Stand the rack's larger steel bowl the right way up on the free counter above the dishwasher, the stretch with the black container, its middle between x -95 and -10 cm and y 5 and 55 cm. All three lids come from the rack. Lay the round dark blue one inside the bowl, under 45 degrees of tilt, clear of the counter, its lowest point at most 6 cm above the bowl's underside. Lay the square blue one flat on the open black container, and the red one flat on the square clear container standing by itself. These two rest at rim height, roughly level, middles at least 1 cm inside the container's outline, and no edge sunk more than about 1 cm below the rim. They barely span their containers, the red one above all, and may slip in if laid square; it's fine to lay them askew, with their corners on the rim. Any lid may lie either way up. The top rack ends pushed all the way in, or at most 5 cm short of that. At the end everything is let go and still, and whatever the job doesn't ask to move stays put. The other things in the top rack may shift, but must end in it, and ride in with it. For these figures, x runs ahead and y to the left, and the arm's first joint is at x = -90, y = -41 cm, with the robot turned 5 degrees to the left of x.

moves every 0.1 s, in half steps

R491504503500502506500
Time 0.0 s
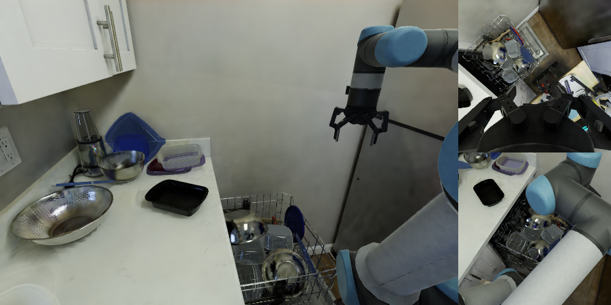C525 R600566407501600494590497456085

R481508504498506510500
R454516507496514525500
R430526510494522541500
R392534516491534563500
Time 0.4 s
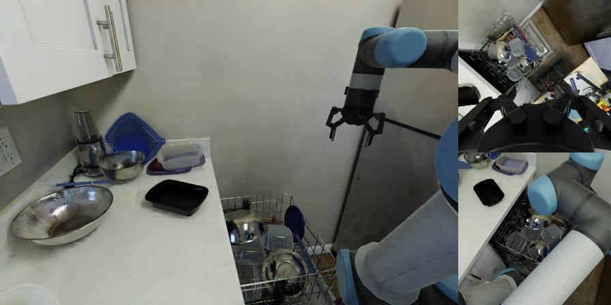C525 R595567408491599493587504452085

R362540519487544580500
R336540524480556598500
R319538529475566611500
R318534536466572619500
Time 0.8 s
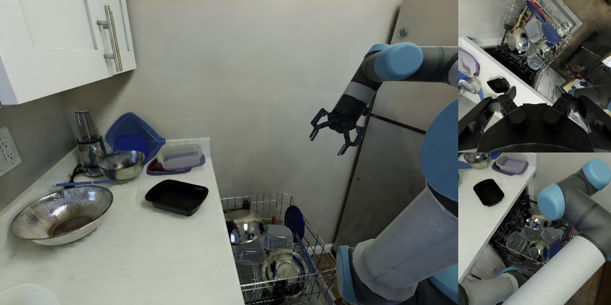C525 R576572411454588493568531434085

R322532540459574623500
R336532549450574626500
R348536557440574627500
R367540569433570625500
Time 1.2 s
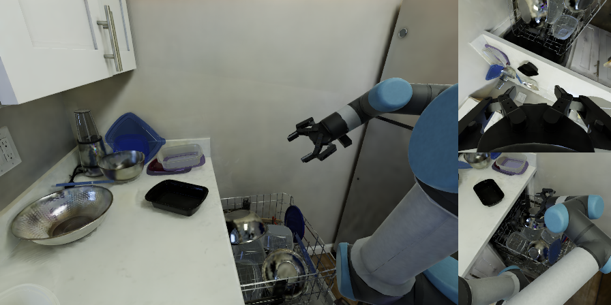C525 R555576416415552500525541412085

R384544581429568623500
R406554593424566620500
R421564601419564616500
R442582608417562610500
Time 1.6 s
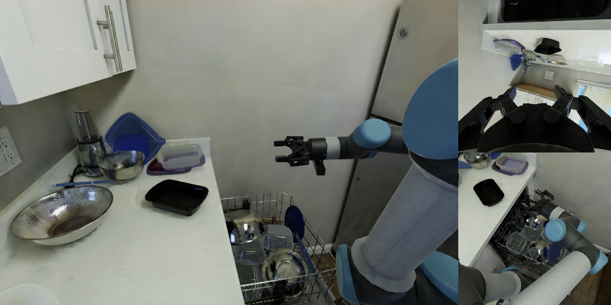C525 R542581427402507517484514402085

R459598615413560606500
R477620617409562599500
R494640617406562593500
R510664611405566586460
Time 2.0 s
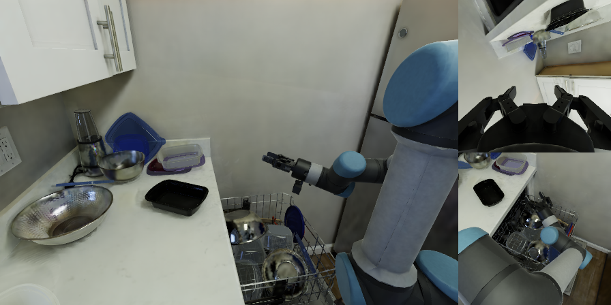C525 R538592442413477544464468413085

R525684606404568579460
R538708588406570569460
R551726573407572562490
R551742543409568549466
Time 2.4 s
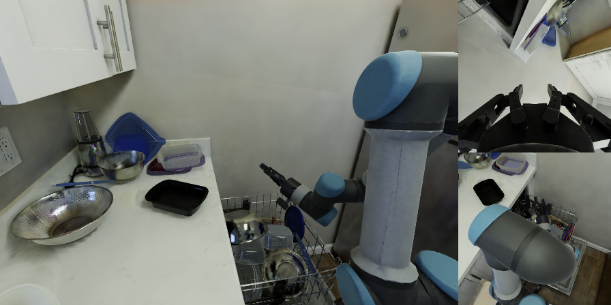C525 R542614454438477575460427445051

R549752517409562541480
R534756487413550529491
R520756462414538522491
R501742439417524517500
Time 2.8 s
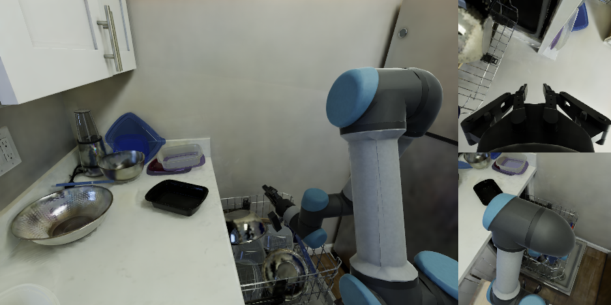C525 R546644455459501591464408484036

R486728423422514516500
R479704413427506516500
R474684407431502517500
R476656410440502518500
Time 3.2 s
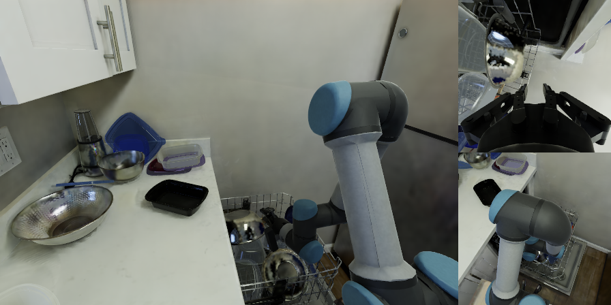C525 R544669446461526588471406514036

R479634413444502516500
R486610423454502515500
R490590433461504511500
R493568446470502509500
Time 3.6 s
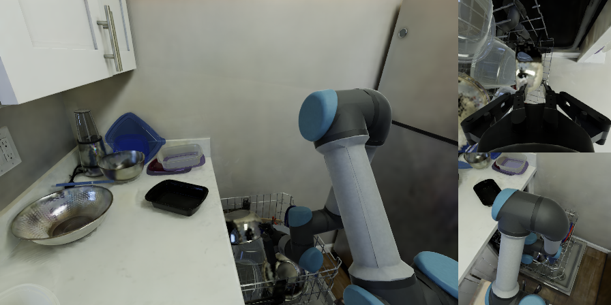C525 R542683437460540582477409533036

R494550459479502506500
R498534472484502504500
R499522482491502503500
R499514487
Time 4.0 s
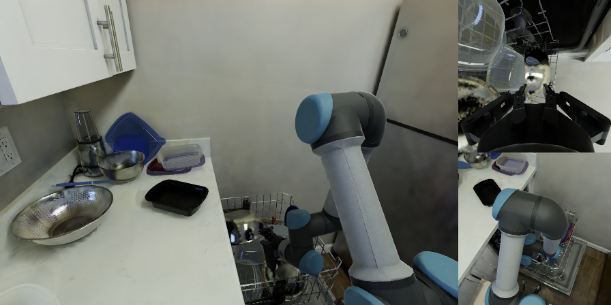C525 R541687434459545580479410539036

R500508492
R500506494
R500504494
R502504496
R502504496
R502502496
hold
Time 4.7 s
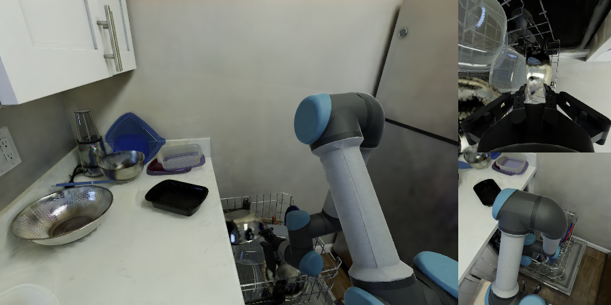C525 R541688433460545580480411540036

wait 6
R497506508
R494514514
R486530526499500499500
R482546539
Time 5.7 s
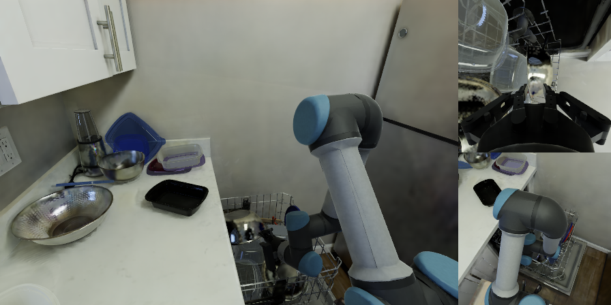C525 R541690434460546579479411541036

R477550546
R476550550
R476542547
R477536546
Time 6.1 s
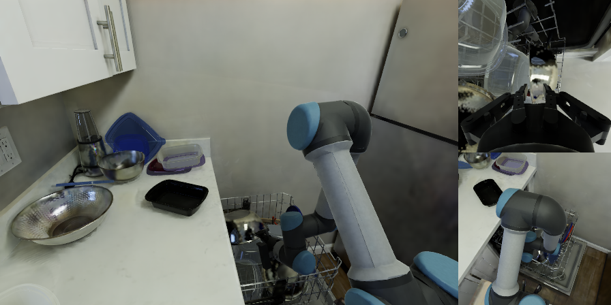C525 R538695439460546579479411541036

R479528542
R480524538
R485510533
R489498529503500503500
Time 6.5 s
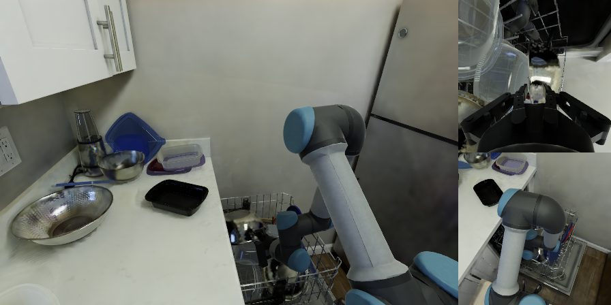C525 R536698443460546579479411541036

R490478531507500504500
R490460534510500505500
R486442541512500508500
R480428549515500508500
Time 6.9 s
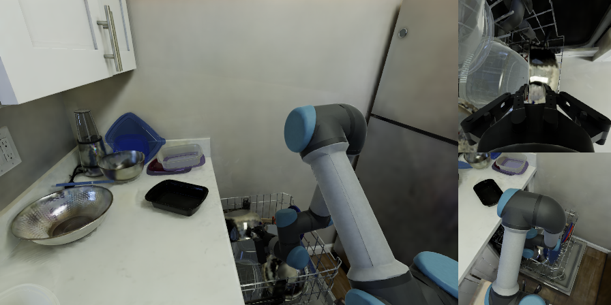C525 R535694447459543580480410539036

R475418556517500509500
R472412561517500509500
R469412567522500512500
R465414571526500514500
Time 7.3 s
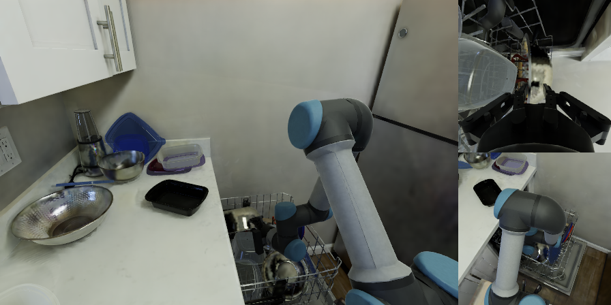C525 R532685453458536583484407532036

R465422571531500515500
R463430572532498517500
R468434563529500514500
R473438553524500511500
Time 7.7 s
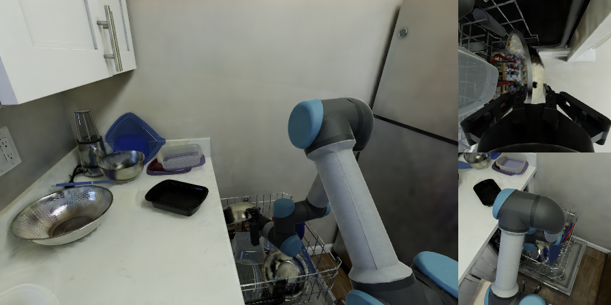C525 R529677461456523587489403521036

R480438538515500508464
R488436525510500505464
R495432515506500503464
R501428510
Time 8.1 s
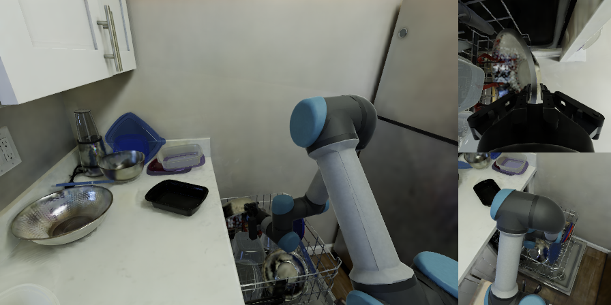C525 R527670464456518588492402516017

R505426506501500501478
R508426503501500501487
R518418502501500501490
R527408500501500501491
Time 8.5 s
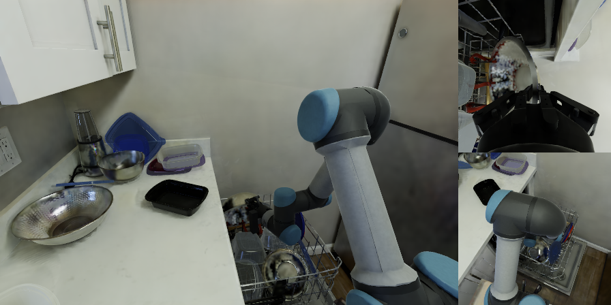C525 R528661464455518588492402516009

R543388499501500501491
R555372498
R565360497
R572352498
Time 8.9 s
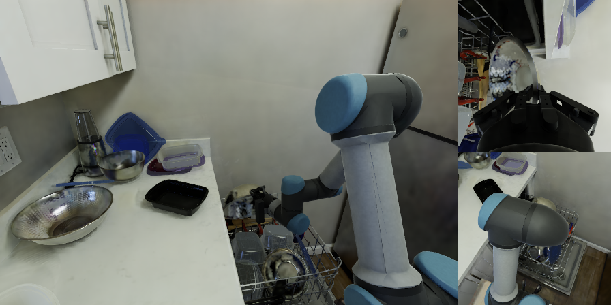C525 R534647464455518588492402516009

R564372498
R555392498
R538426500
R524452499
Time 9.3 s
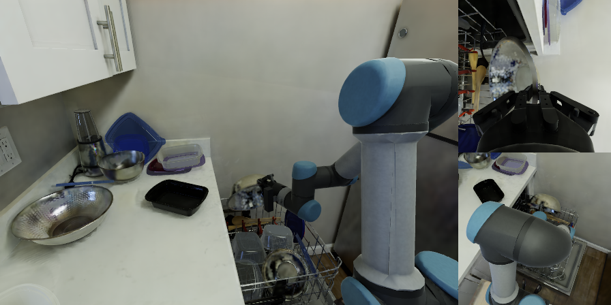C525 R541634464455518588493402516009

R514472501
R506484500
R503490500
R501494501
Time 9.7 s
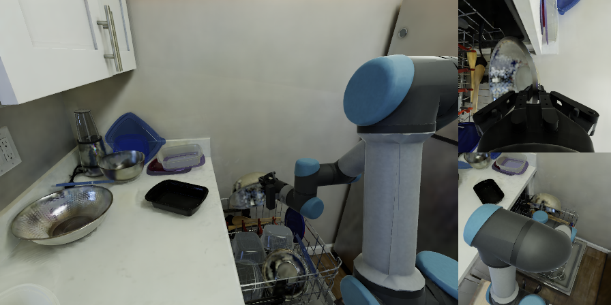C525 R542632463455518588493402516009

R501496501
hold
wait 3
R507488496494502500491
R515476489489504502491
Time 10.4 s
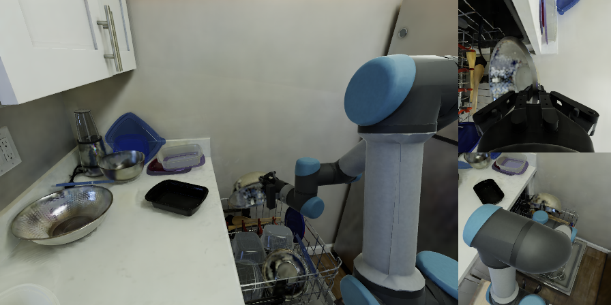C525 R542632463455518588493402516009

R535446476473510506491
R554416464459514511491
R571382445441520516491
R583356431429526520491
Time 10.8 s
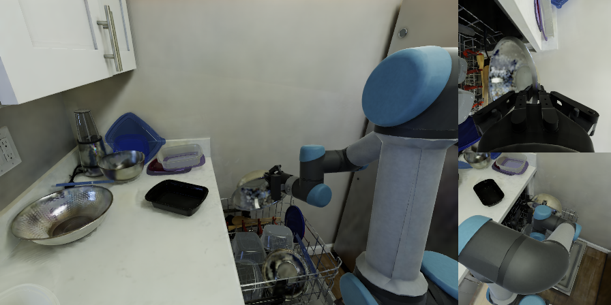C525 R548623459459530586497405532009

R584340411420528523491
R581330397416530524491
R567328381414532525491
R554328367413532524491
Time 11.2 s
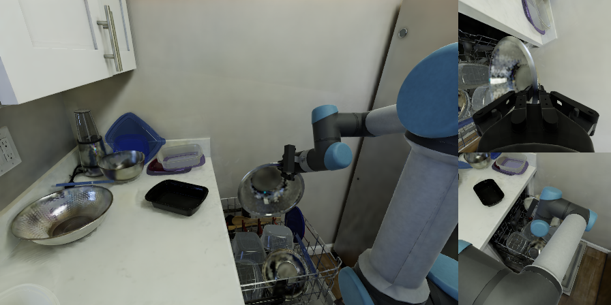C525 R557605448465555576511422561009

R526336352413532524491
R507344340413532524491
R475366329413532524491
R448384321413532524491
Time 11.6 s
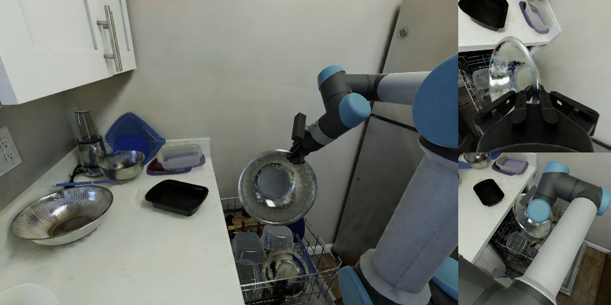C525 R559587430467576556528451583009

R415412314410532524491
R391434309407532524491
R369464316407532524491
R356486322407532524491
